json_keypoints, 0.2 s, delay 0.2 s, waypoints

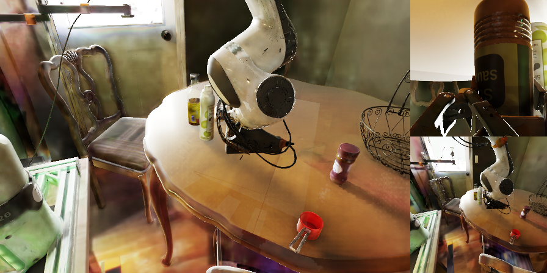R 558 160 133, 26 78 -57, -95 32 2, 59. Camera 228 -396 483, 31 78 -55, 93 -37 1
{"arm": {"points": [527.8, 66.1, 201.5, 595.9, 146.9, 132.1, 520.9, 172.6, 133.7]}}

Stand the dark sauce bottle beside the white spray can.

{"arm": {"points": [480.1, 78.7, 191.8, 522.9, 169.5, 123.2, 484.5, 178.9, 123.1]}}
